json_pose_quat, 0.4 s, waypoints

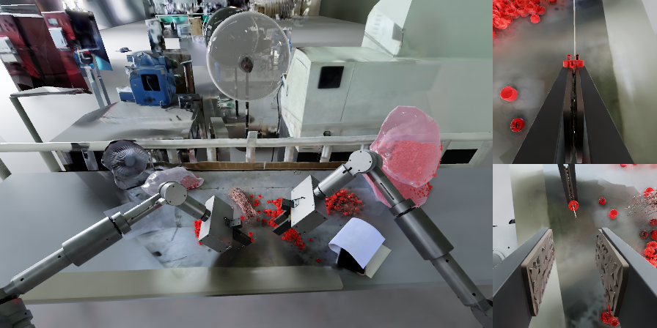R 542 -97 143, 4 57 -82, 98 -17 -6, 29. L 548 0 65, 0 -71 -71, -100 0 0, 0. Base. Camera 80 3 694, 82 0 -58, 0 -100 0
{"right": {"position": [0.542, -0.097, 0.143], "rotation": [0.217, -0.735, -0.608, -0.210], "gripper": 0.029}, "left": {"position": [0.548, 0.000, 0.065], "rotation": [0.270, 0.654, -0.653, 0.271], "gripper": 0.000}, "base": [0.000, 0.000, 0.000]}

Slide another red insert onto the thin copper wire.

{"right": {"position": [0.540, -0.107, 0.129], "rotation": [0.204, -0.757, -0.593, -0.182]}, "left": {"position": [0.547, 0.001, 0.064], "rotation": [0.269, 0.654, -0.653, 0.270]}}
